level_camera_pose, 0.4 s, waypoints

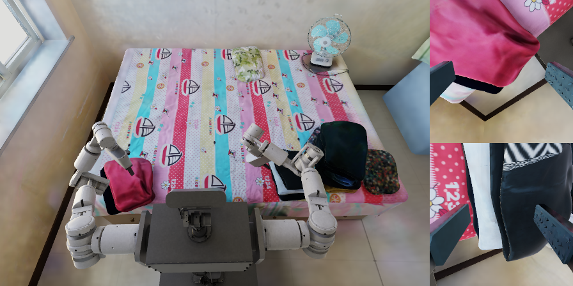R 324 1163 643, 59 80 7, 80 -60 10, 66. L -473 1076 580, 3 100 -6, 76 -6 -65, 94. Camera 1331, -1 83 56, 100 1 0
R581791411559580507580440510066 L382769395503600494576494435094

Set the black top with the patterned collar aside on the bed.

R589793409556583506582444510039
